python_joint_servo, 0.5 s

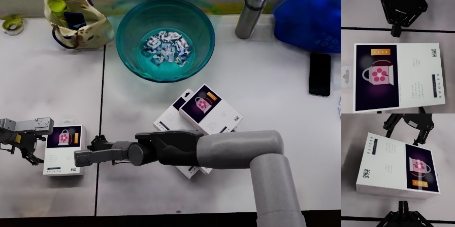R joints 72 3 -114 -80 55 14 -4, 365 253 35, 21 74 -63, 94 2 34, 0. L joints -96 70 128 -75 -29 -5 -68, 361 412 41, -12 -29 -95, -99 -2 13, 70. Camera 147 -9 1021, 32 -1 -95, -2 -100 0
right.servo_j([1.254, 0.052, -1.998, -1.389, 0.952, 0.239, -0.063])
right.gripper.move(0.000)
left.servo_j([-1.675, 1.215, 2.235, -1.306, -0.498, -0.083, -1.188])
left.gripper.move(0.070)

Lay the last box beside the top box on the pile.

right.servo_j([1.199, 0.040, -1.965, -1.347, 0.899, 0.249, -0.040])
left.servo_j([-1.649, 1.195, 2.238, -1.318, -0.507, -0.062, -1.153])
